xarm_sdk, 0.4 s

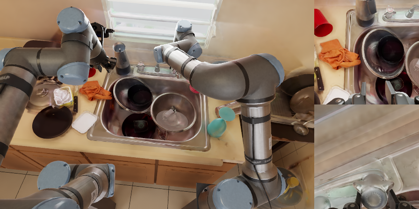R 727 -92 197, 5 6 -100, -39 -92 -7, 42. L 420 213 472, 34 0 -94, 1 -100 1, 31. Camera -125 -44 1070, 55 3 -83, 10 -100 3
right.set_servo_cartesian([727.2, -91.8, 197.3, -175.9, -1.4, -22.9])
right.set_gripper_position(404)
left.set_servo_cartesian([419.9, 212.6, 471.6, 179.6, -19.8, 0.9])
left.set_gripper_position(300)

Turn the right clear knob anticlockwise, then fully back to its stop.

right.set_servo_cartesian([729.3, -88.5, 195.4, -179.1, -2.2, -56.6])
right.set_gripper_position(402)
left.set_servo_cartesian([419.9, 212.6, 471.5, 179.6, -19.8, 0.9])
left.set_gripper_position(301)
